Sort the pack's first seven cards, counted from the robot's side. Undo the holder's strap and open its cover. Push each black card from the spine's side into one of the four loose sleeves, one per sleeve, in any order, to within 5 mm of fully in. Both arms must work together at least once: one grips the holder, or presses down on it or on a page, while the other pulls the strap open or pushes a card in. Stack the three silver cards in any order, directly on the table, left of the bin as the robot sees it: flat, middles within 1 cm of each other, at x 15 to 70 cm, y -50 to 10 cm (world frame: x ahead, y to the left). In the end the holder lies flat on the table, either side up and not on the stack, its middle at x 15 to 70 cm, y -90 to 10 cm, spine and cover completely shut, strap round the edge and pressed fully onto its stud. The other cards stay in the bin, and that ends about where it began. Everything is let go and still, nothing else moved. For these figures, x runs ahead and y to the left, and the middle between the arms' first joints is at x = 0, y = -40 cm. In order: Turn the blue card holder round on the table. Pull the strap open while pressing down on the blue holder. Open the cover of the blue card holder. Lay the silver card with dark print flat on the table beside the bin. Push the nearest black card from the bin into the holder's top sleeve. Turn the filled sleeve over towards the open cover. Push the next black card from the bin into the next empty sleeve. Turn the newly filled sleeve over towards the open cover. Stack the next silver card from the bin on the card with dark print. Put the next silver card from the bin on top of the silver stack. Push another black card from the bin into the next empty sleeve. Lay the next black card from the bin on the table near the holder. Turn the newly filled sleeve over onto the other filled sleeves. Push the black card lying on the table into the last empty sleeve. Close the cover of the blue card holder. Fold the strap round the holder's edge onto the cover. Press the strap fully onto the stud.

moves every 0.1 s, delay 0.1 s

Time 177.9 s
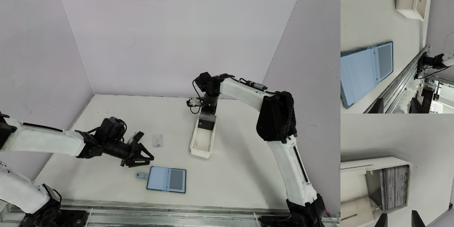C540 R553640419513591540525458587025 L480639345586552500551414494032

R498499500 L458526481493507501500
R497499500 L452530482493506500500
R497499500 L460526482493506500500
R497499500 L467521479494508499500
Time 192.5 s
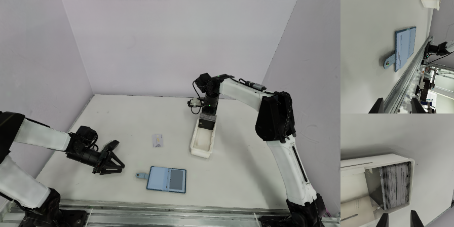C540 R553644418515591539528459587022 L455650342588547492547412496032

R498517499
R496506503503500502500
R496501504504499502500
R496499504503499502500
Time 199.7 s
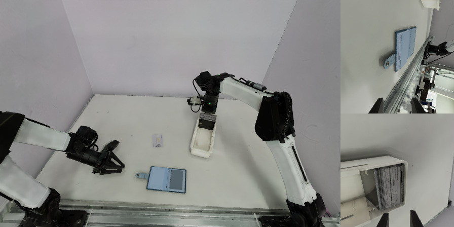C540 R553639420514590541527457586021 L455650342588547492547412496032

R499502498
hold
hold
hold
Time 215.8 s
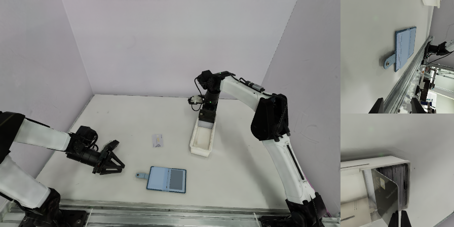C540 R553641421510593535529464588002 L455650342588547492547412496032

R499498484495501498499
R498483482501501497499
R496468481507501495499
R496470482507501496499
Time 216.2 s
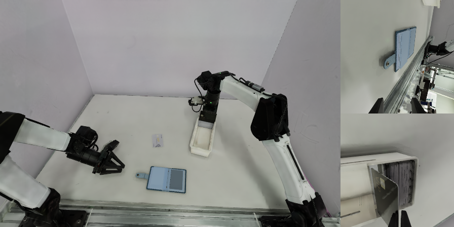C540 R553638419512593536528462588002 L455650342588547492547412496032

R497479487505501497499
R499497494
R501515496497502498499
R501521495496502499499
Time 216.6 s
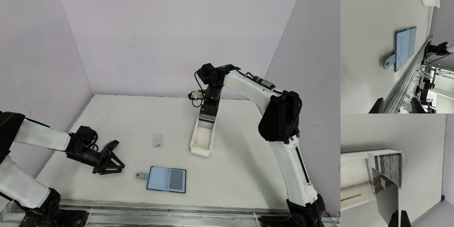C540 R552628417513589544527454585002 L455650342588547492547412496032

R500521495496502499499
R500519495496502499499
R498509498
R497505500
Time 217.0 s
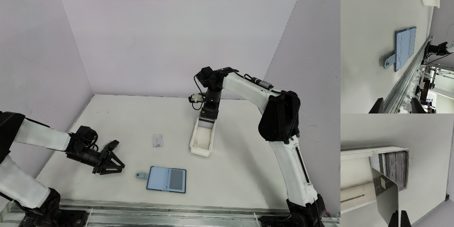C540 R553631416514590541528456585001 L455650342588547492547412496032

R497505500
R497505500
R497505500
R498503500
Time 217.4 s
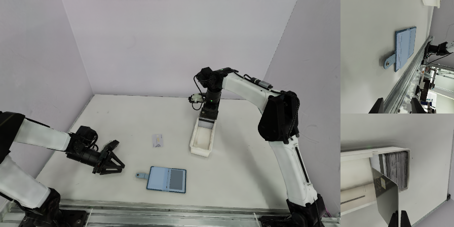C540 R553633416515590540529457586001 L455650342588547492547412496032

hold
R499497500
R500496501
R500496500
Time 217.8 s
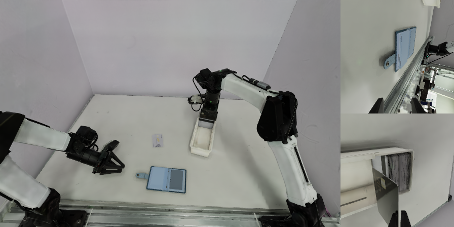C540 R553633416515590540528457586001 L455650342588547492547412496032

R500497500
hold
hold
R499499486497505505499
R499499472494510510499
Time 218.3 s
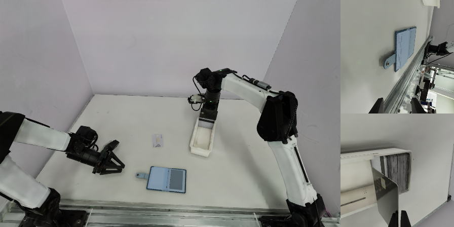C540 R552633416515590541529457585001 L455650342588547492547412496032

R498499459491516515499
R498495450490518518499
R495487450491520520499
R495486450492521521499
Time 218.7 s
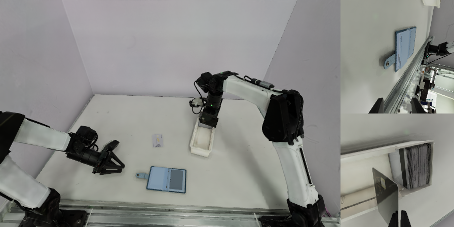C540 R553635403508595529548471583001 L455650342588547492547412496032

R494489451491522521499
R494494450490522521499
R492495452490522521499
R492496453491522521499
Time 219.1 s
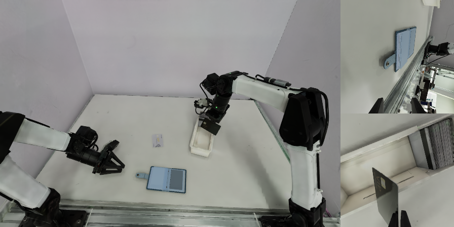C540 R553634391499598520565485574001 L455650342588547492547412496032

R491495453491522522499
R491495453491522522499
R490496454491522522499
R489498455491522522499
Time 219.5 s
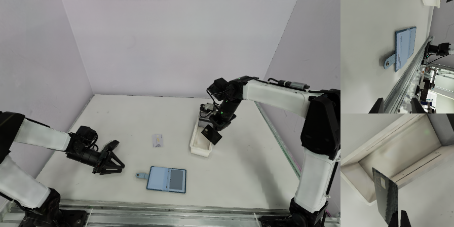C540 R552633375485598512582506558001 L455650342588547492547412496032

R489501455490522522499
R489504455490522522499
R489504455490522522499
R489503456490521522499
